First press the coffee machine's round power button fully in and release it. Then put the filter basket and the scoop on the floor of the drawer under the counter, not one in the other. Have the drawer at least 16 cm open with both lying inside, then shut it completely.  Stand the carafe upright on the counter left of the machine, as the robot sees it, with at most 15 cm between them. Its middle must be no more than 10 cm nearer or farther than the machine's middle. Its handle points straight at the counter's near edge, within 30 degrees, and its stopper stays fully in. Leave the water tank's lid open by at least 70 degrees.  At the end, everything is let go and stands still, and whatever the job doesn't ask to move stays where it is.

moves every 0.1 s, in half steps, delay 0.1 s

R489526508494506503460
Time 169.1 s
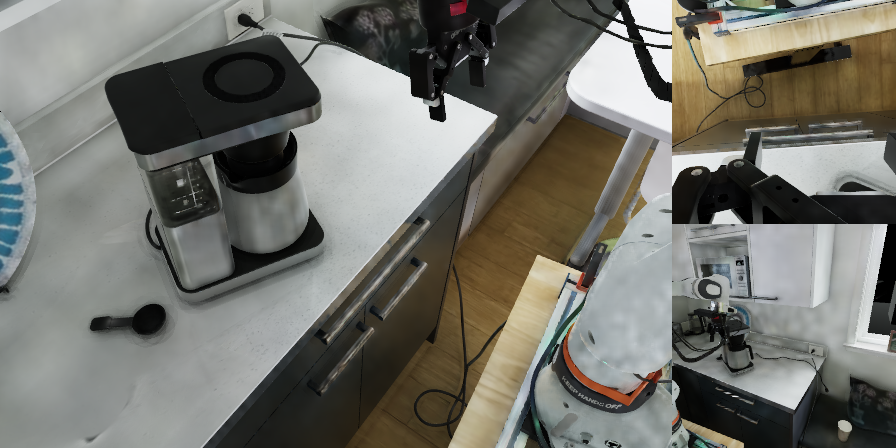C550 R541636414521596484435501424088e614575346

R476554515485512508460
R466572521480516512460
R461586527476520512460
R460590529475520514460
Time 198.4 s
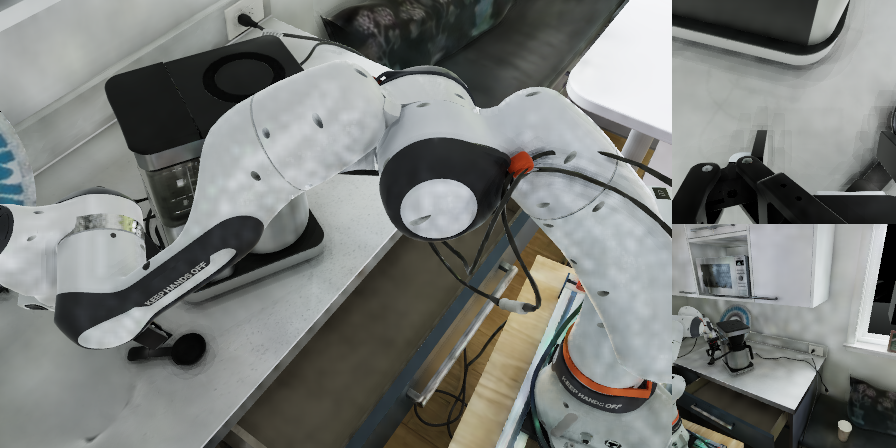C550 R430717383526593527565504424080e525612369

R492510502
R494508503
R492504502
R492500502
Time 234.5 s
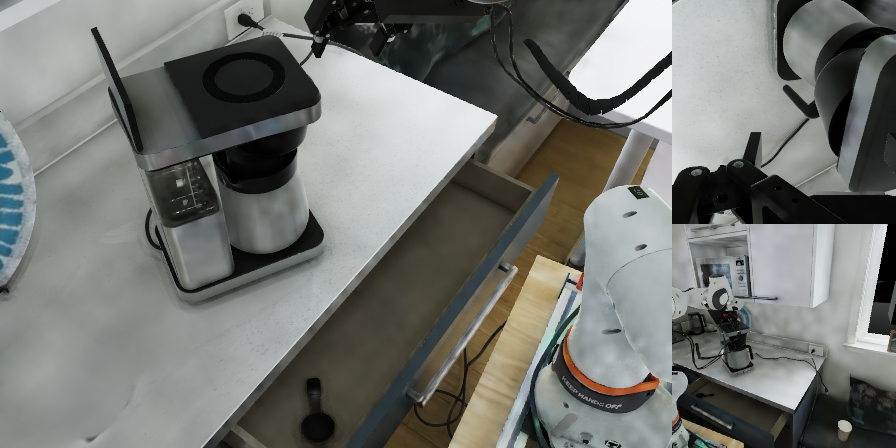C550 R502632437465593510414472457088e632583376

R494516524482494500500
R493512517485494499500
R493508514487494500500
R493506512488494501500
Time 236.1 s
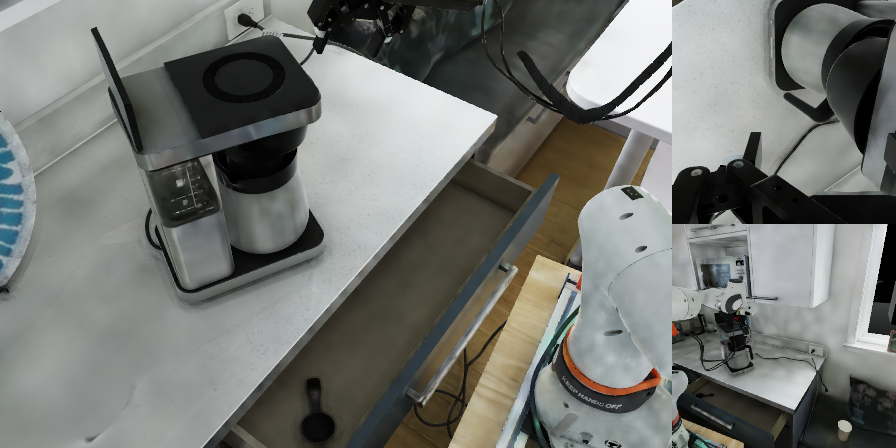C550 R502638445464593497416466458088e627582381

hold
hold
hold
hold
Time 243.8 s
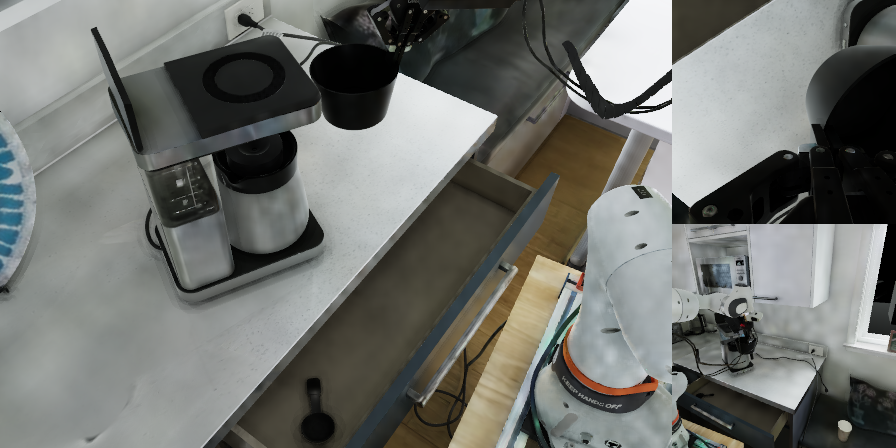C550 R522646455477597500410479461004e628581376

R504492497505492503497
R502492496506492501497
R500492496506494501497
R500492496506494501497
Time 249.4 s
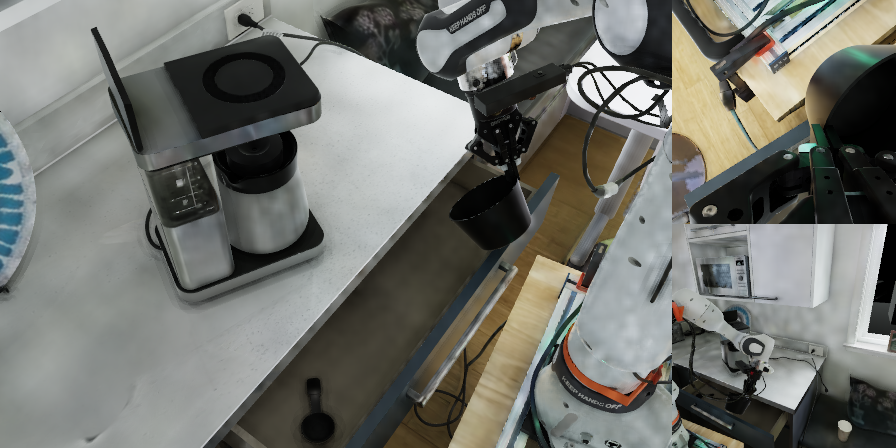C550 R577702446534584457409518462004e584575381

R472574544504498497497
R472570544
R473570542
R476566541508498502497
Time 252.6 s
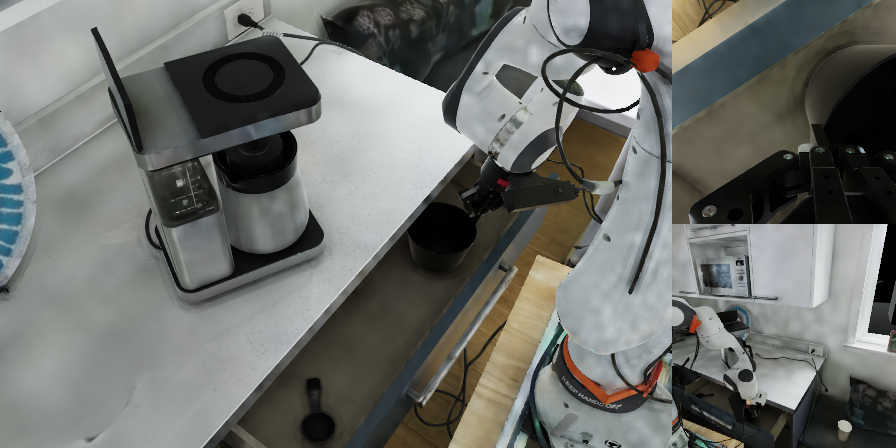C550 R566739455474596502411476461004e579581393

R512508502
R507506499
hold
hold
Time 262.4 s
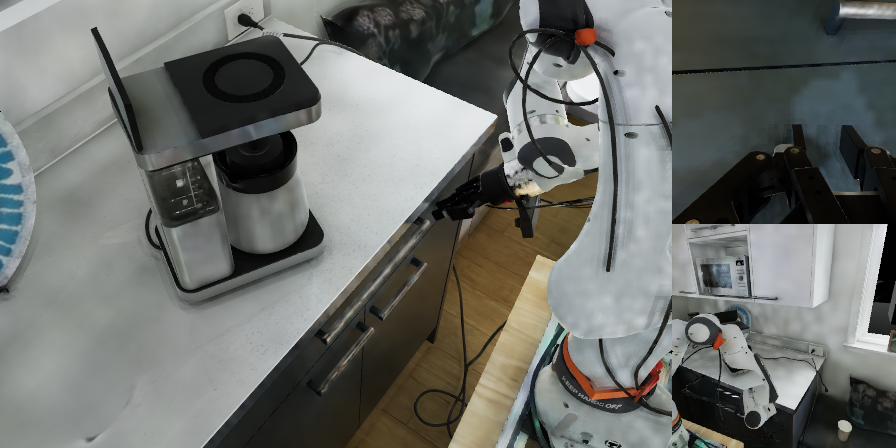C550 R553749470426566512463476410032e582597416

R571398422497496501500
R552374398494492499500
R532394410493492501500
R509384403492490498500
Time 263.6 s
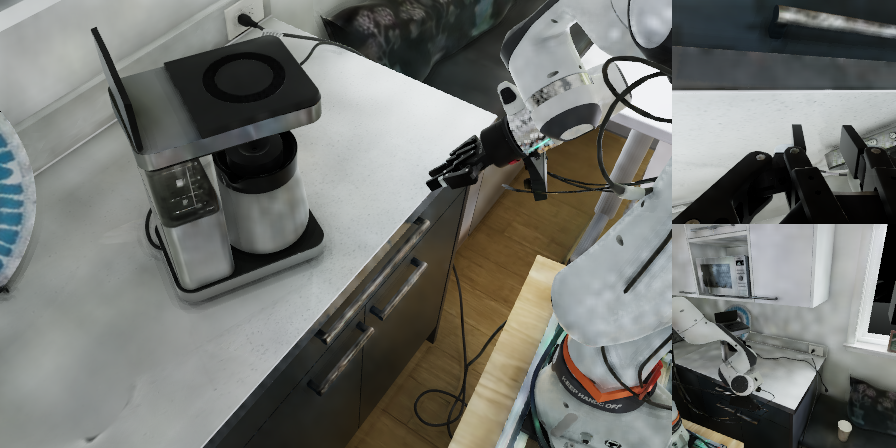C550 R541707452426567505475479405032e592573374

R386422476519496499500
R389426479519496499500
R389426487519496499500
R388424493521496500500
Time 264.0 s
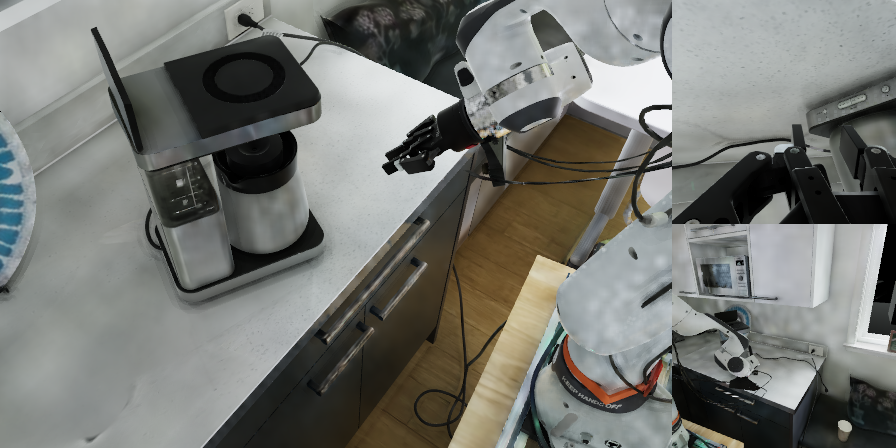C550 R520695450424565508479488403032e593572364

R387424499521496500500
R386426501521496500500
R387428504521498500500
R386430505522498498500
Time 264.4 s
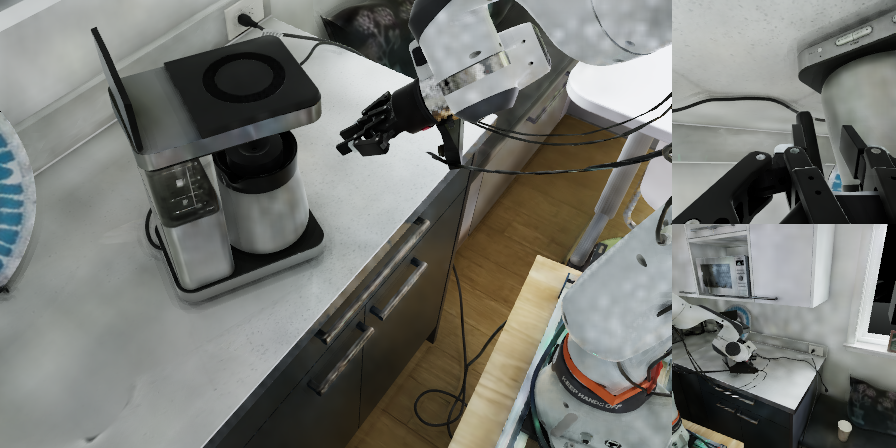C550 R500682450423562512483497402032e592572360

R426456508515500497500
R464484508507500495500
R498508512503502495500
R515520515501504494500
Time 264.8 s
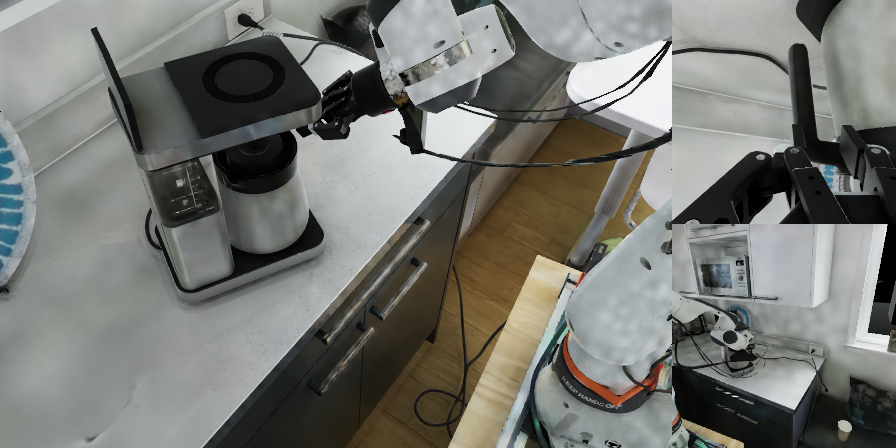C550 R486672449421560515485504401032e591572359

R519522515501504494500
R518518514501504494500
R515514510
R511508506
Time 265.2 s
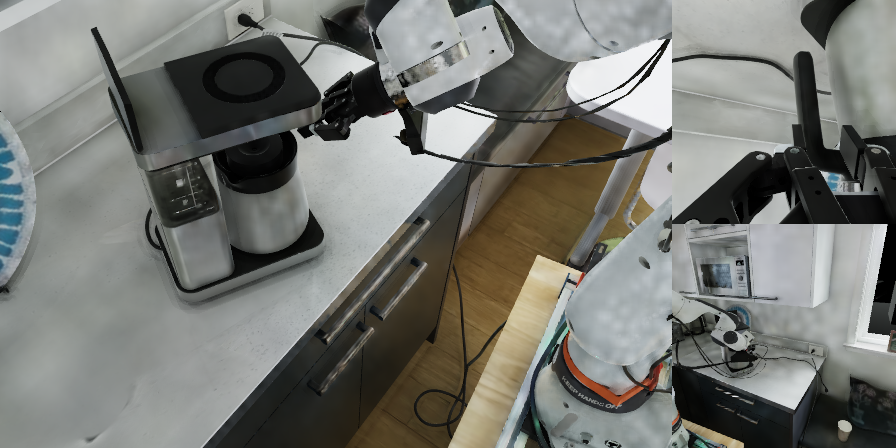C550 R487674450423561516483504401032e590572360

R508504502
R504500500
hold
hold
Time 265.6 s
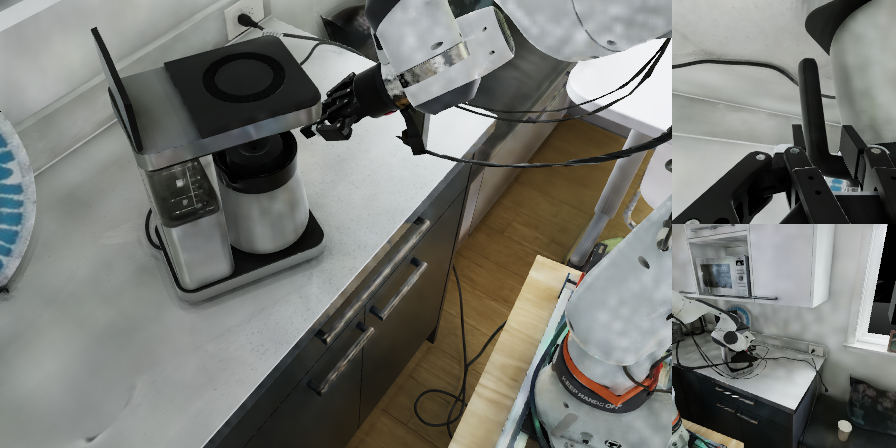C550 R488675451423562516483505402032e590572361

hold
R485516503
R468528508
R460536511
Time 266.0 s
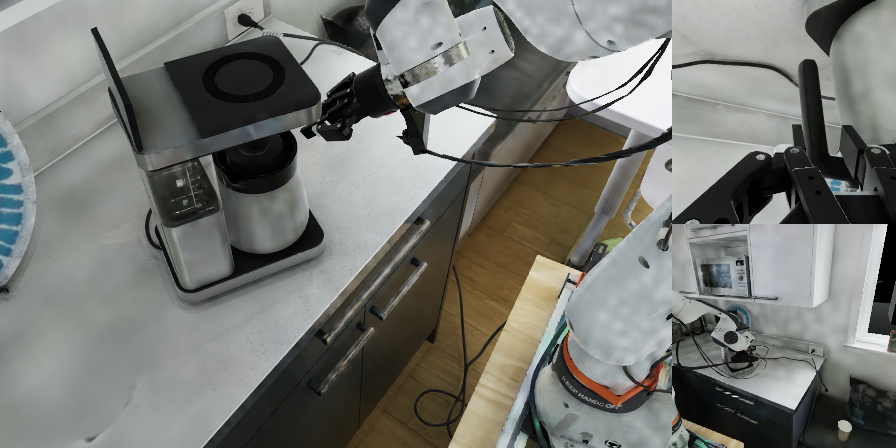C550 R488675451423562516483505402032e589572361

R452538513
R451536512
R455532512
R463522510
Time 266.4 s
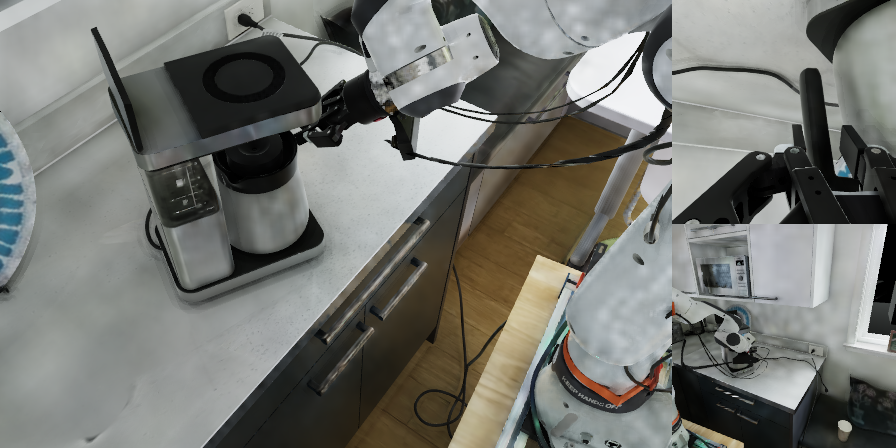C550 R484680452424563515483504401032e585573366

R468518508
R469514506
R470512505
R470512505
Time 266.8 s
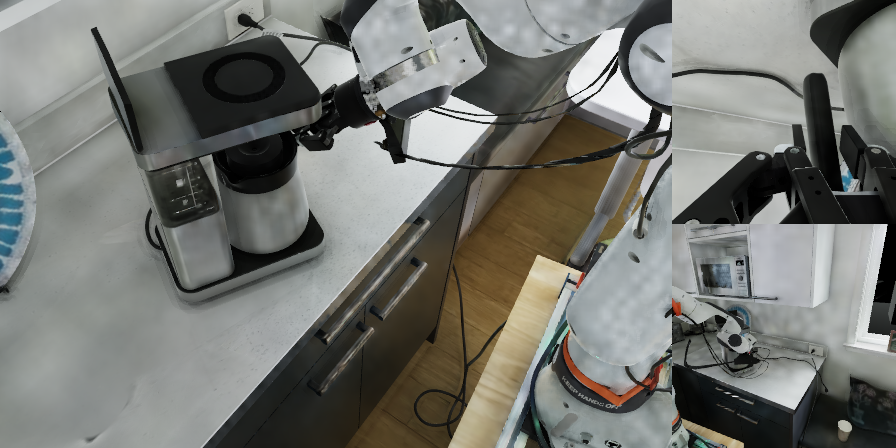C550 R480683453424563515484504401032e582573369

R471514503
R476512503
R480508503
R484504501
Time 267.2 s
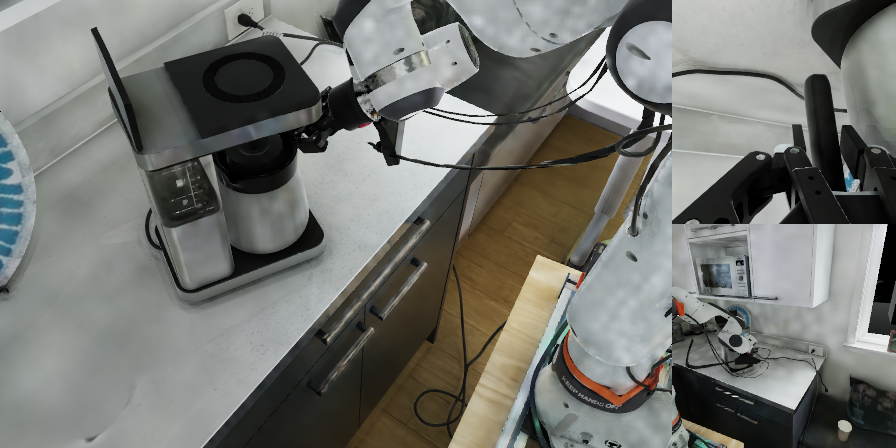C550 R478684453424563515484504401032e580574371

R486502501
R487500500
R488500498
R489502499
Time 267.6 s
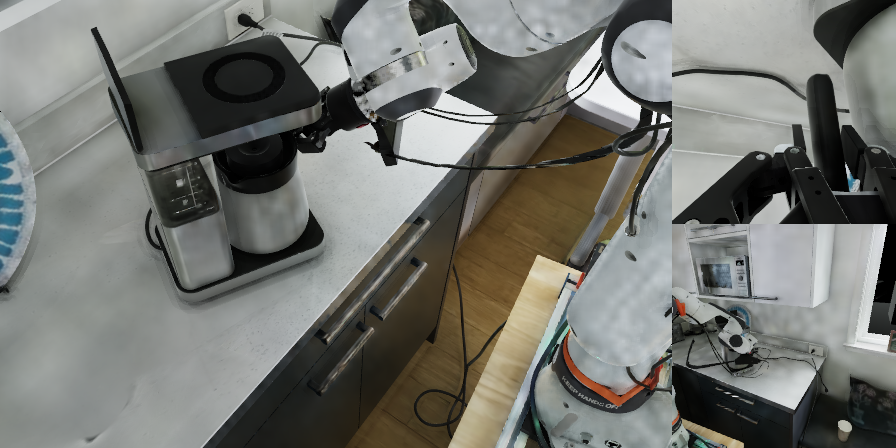C550 R477684454424563516483504401032e579574372

R494502499
hold
hold
hold
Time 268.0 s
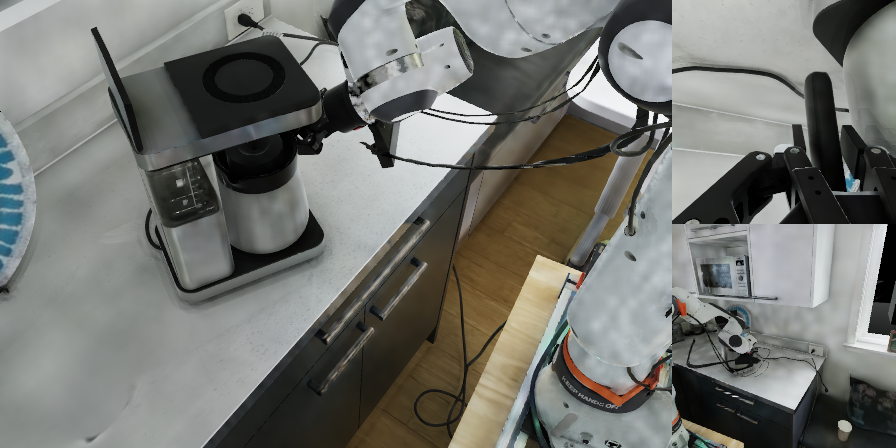C550 R476685453423562516483505402032e578574372

hold
hold
R502498501500508500468
R502498501500514500468
R501498498500518500470
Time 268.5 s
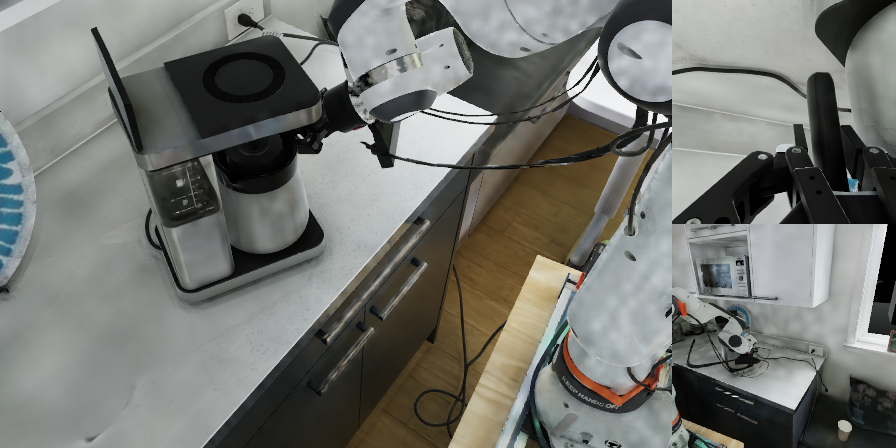C550 R476685454424562518481505402025e578574372

R502498501500520500480
R501498498499520502482
R501498498499522502483
R501484498499516502483
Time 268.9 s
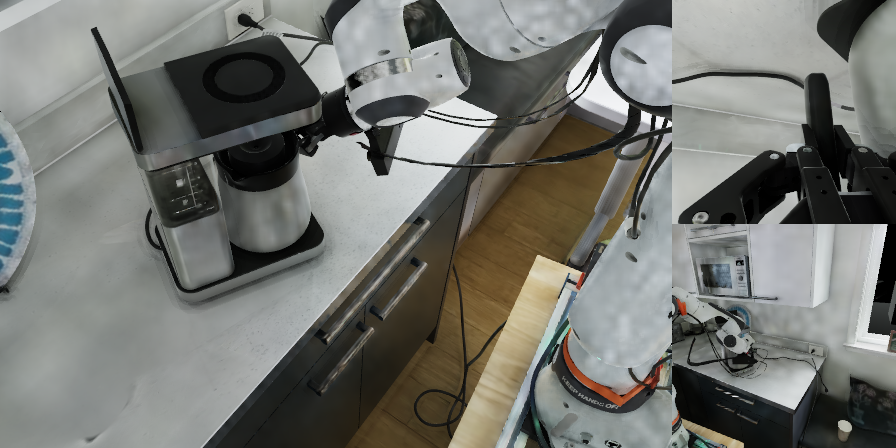C550 R477685454426562526472506404018e578574371

R504470497499510502490
R508458493497504501490
R515446488
R528446460496498498490
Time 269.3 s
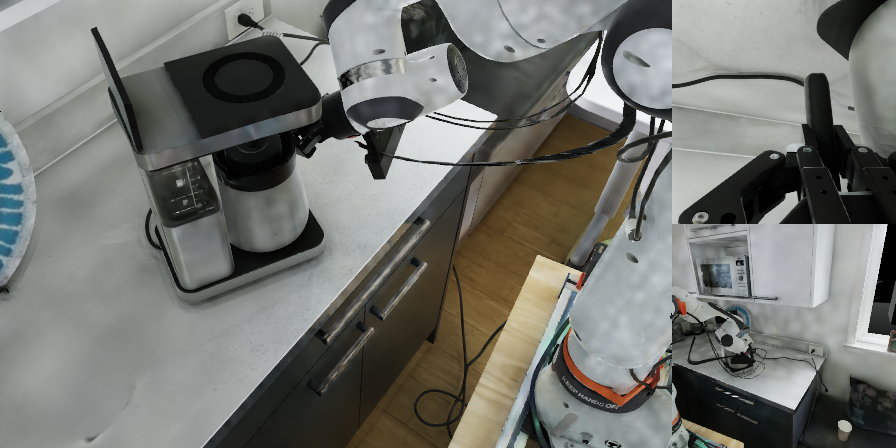C550 R477685454428563529468507406018e578574371

R538448432495496497490
R546450409493494496490
R548452392493492496490
R549452386491492495490
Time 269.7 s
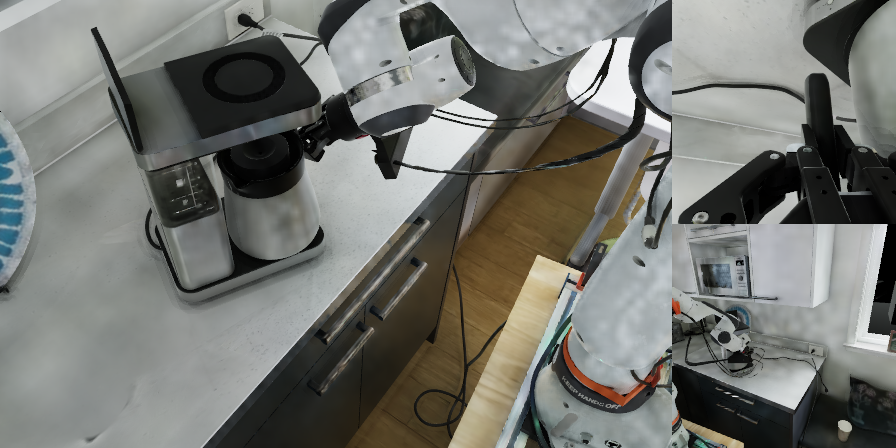C550 R481684448431568527471508405018e582573366

R551454387491492495490
R539456414494494499490
R531454412493496501490
R523454410493498501490
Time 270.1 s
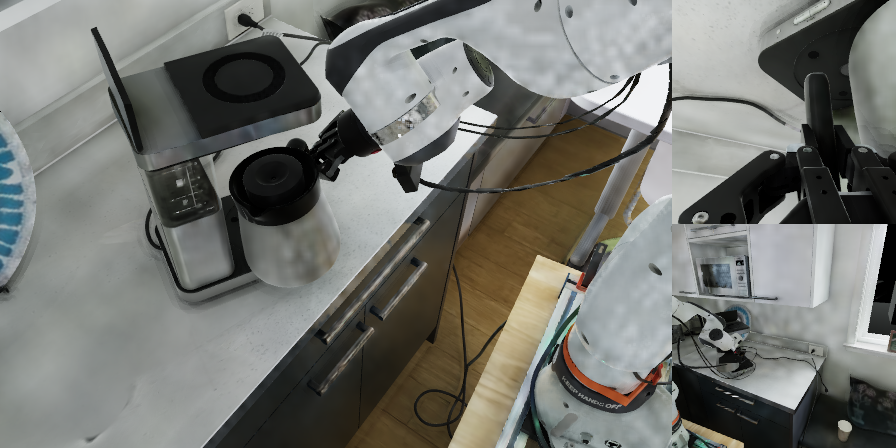C550 R487683434435573521477508403018e591572357

R516452409493500501490
R503446400493502501490
R494442395495504502490
R490440404495504502490
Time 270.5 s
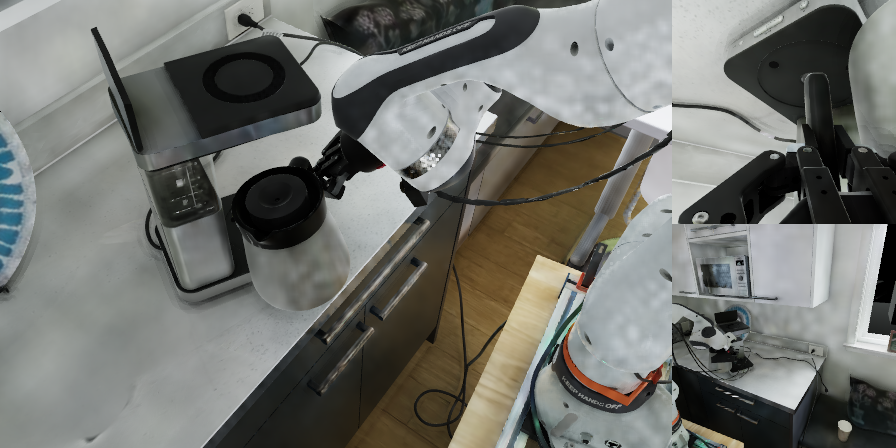C550 R488681422438576518480507402018e597572350

R479438407495508504490
R473438413495510504490
R466440419495512504490
R459440424496514503490
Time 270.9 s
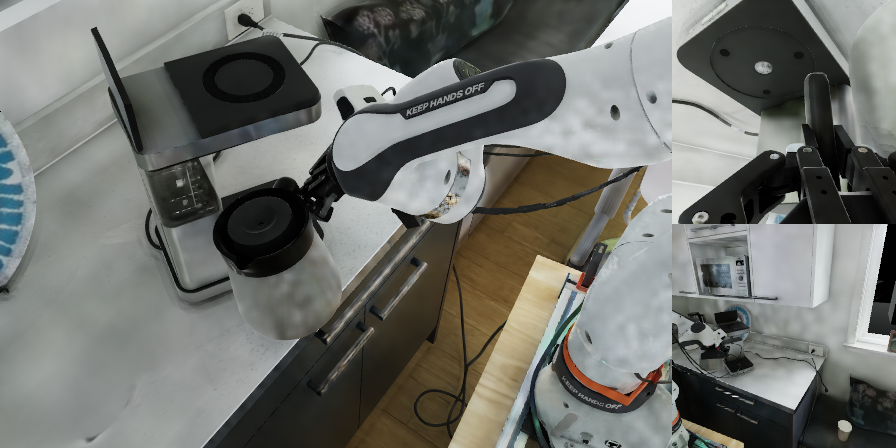C550 R484678408439577517481506402018e602574342

R455440431496516503490
R451442435496518503490
R440442443496522503490
R430442449496524503490
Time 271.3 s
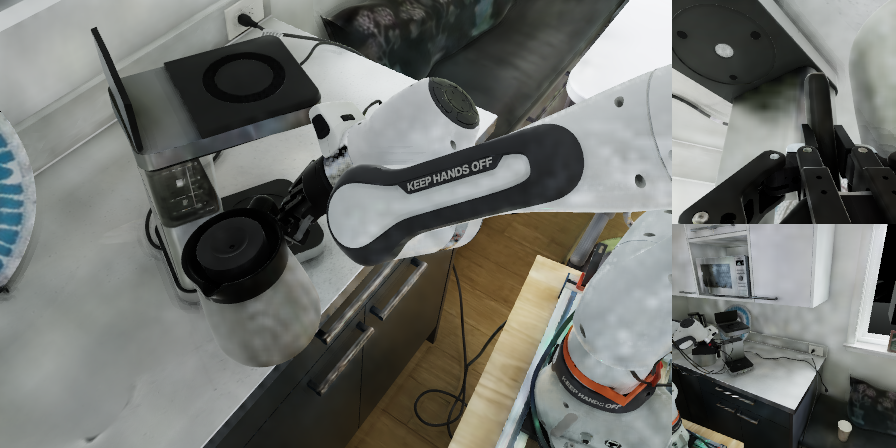C550 R477674395440578519478507403018e603576334

R426444456495526502490
R420448467495530502490
R413450476495534502490
R414454484496536503490
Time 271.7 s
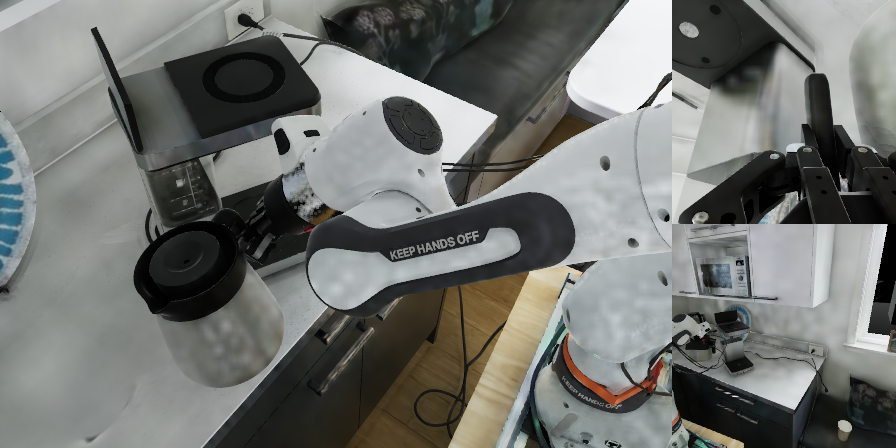C550 R466670386442578524470506405018e597579326

R408456494497538501490
R404458501499542502490
R401460507500544500490e407564419
R427464514502536501490
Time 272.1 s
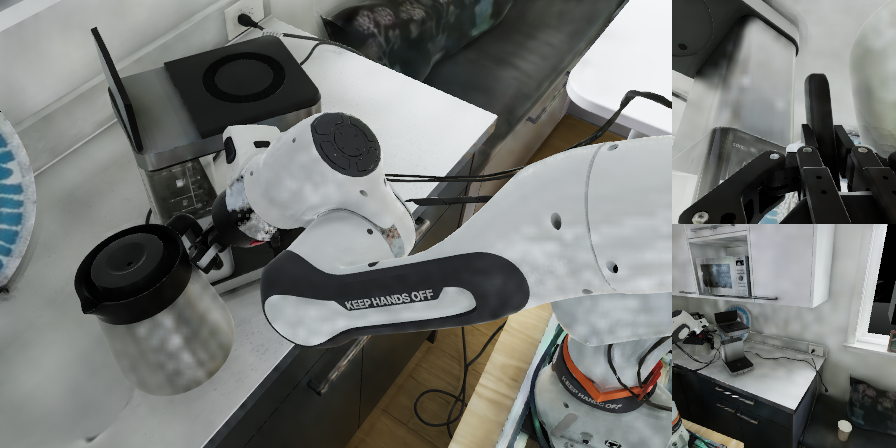C550 R453668382446579529457505410018e587583318

R426468515502542501490
R423472513504548502490
R429472514506544501490
R431478511510550503490
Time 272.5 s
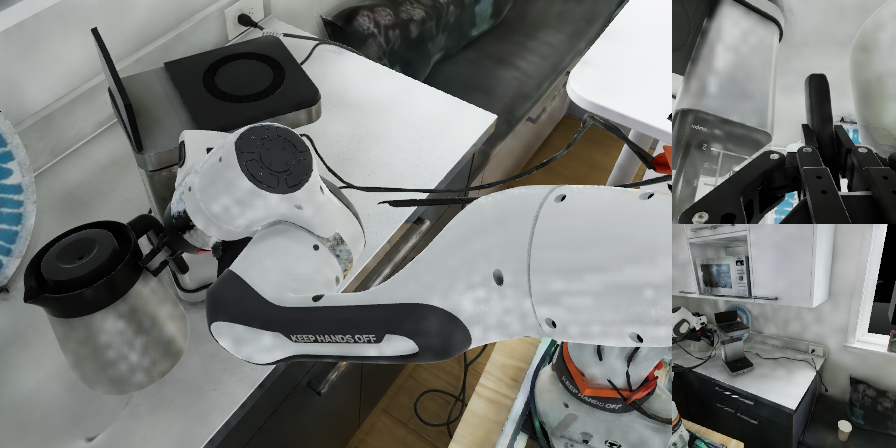C550 R442667380451580535445503417018e577590311

R438484510512556502490
R446490508514564503490
R452494506519568503490
R463498505522568505490
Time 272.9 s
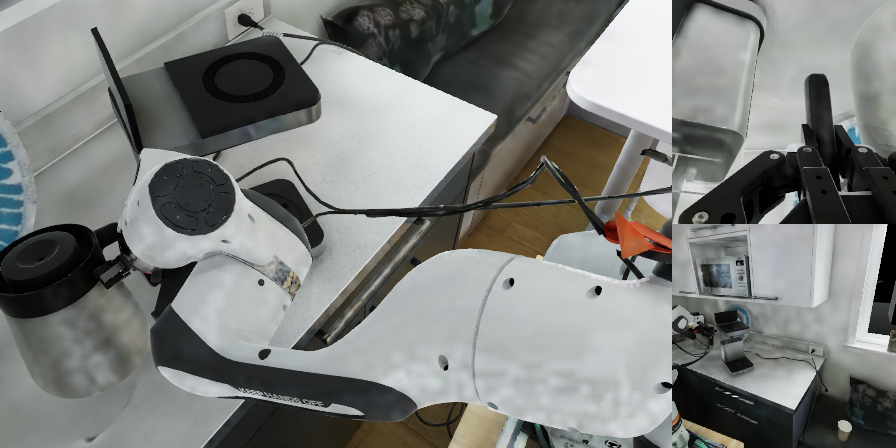C550 R434669376461581544429504430018e568601303

R471500507524568506490
R483500507526568507490
R491498509526570507490
R498498508528570508490
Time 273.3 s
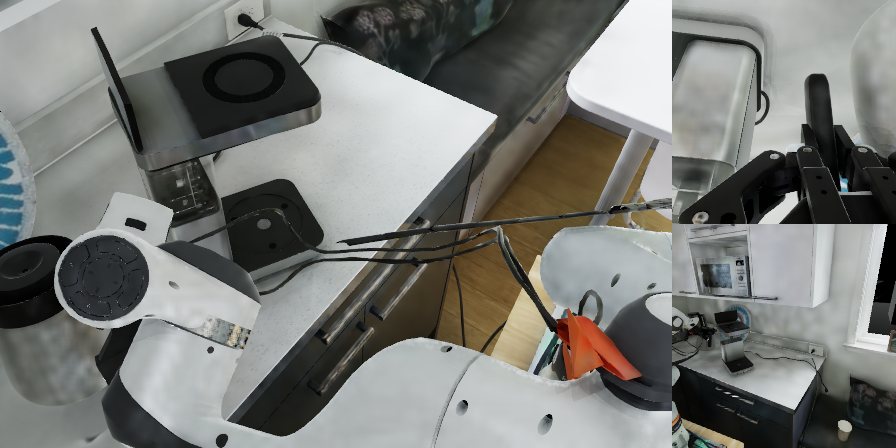C550 R431674372475579557413508451018e560616295

R502496508529568509490
R505496507529568509490
R509494505529568509490
R511494506531568510490
